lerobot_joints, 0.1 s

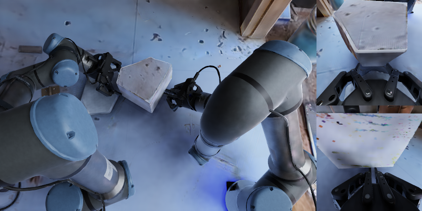R joints -46 -130 -145 59 104 -11, 413 3 29, 40 73 -56, 88 -48 0, 12. L joints -68 -103 -123 -71 57 131, 434 178 55, -15 -65 -75, -98 20 1, 83. Camera 74 16 973, 29 2 -96, 3 -100 -1
{"right_j1.pos": -45.9, "right_j2.pos": -130.0, "right_j3.pos": -144.8, "right_j4.pos": 59.3, "right_j5.pos": 104.4, "right_j6.pos": -10.9, "right_grip.pos": 13, "left_j1.pos": -67.7, "left_j2.pos": -102.6, "left_j3.pos": -122.9, "left_j4.pos": -71.4, "left_j5.pos": 57.0, "left_j6.pos": 130.9, "left_grip.pos": 95}

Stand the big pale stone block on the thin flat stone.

{"right_j1.pos": -45.6, "right_j2.pos": -129.3, "right_j3.pos": -144.1, "right_j4.pos": 58.4, "right_j5.pos": 104.6, "right_j6.pos": -10.9, "right_grip.pos": 14, "left_j1.pos": -67.2, "left_j2.pos": -102.2, "left_j3.pos": -122.8, "left_j4.pos": -72.1, "left_j5.pos": 57.0, "left_j6.pos": 131.5, "left_grip.pos": 84}
